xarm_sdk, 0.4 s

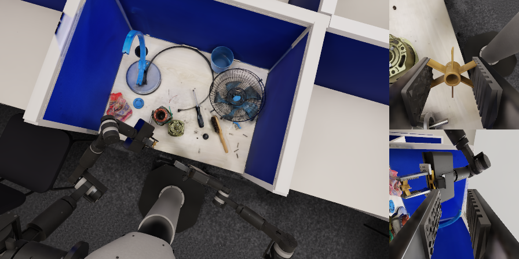R 352 -5 177, 20 92 33, -7 -33 94, 22. L 411 141 119, -13 -53 -84, -96 27 -2, 32. Camera 435 -57 1228, 9 2 -100, 28 -96 0
right.set_servo_cartesian([352.2, -5.2, 176.8, 70.6, -0.2, 168.1])
right.set_gripper_position(232)
left.set_servo_cartesian([410.6, 140.9, 119.2, -178.8, -33.3, -106.3])
left.set_gripper_position(344)

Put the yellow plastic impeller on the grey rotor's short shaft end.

right.set_servo_cartesian([393.5, 22.2, 173.2, 70.2, -0.1, 168.2])
right.set_gripper_position(230)
left.set_servo_cartesian([414.1, 100.3, 188.9, -178.9, -65.0, -103.5])
left.set_gripper_position(212)
